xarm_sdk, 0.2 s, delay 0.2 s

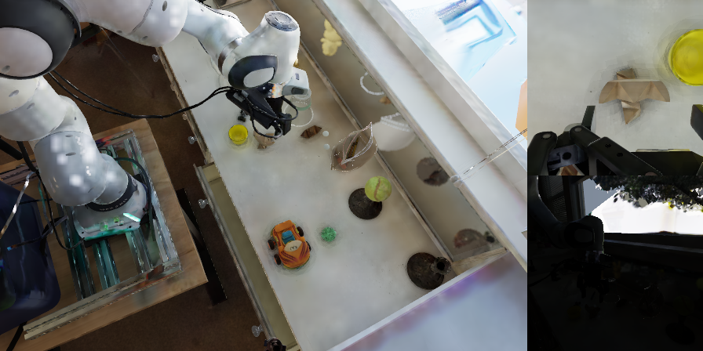R 450 -4 70, -14 -7 -99, -39 92 0, 88. Camera 236 -462 877, 17 37 -91, 91 -42 0
arm.set_servo_cartesian([450.0, -3.5, 70.1, -179.7, -9.1, -156.8])
arm.set_gripper_position(850)

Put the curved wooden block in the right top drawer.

arm.set_servo_cartesian([448.4, -8.2, 34.0, -179.6, -9.9, -156.1])
